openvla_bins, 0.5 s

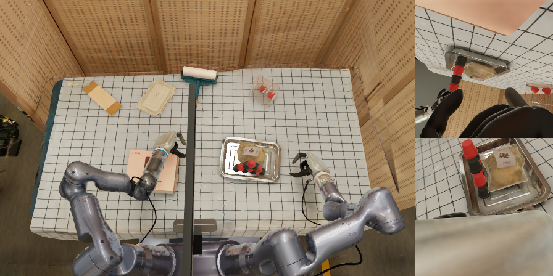R 333 119 1284, -74 18 65, 32 -75 58, 47, tips -1 92 124, -9 131 144, -23 81 103, -33 82 79, -50 83 72. L -89 46 1304, 84 17 52, -18 -80 56, 46, tips 18 88 124, 37 126 142, 35 78 87, 45 82 71, 57 84 57. Camera 1322, 1 -40 -92

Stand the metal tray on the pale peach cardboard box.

124 132 140 112 121 137 107 128 128 128 128 128 128 128 128 128 128 128 128 128 128 128 179 142 137 113 139 127 108 128 128 128 128 128 128 128 128 128 128 128 128 128 128 128
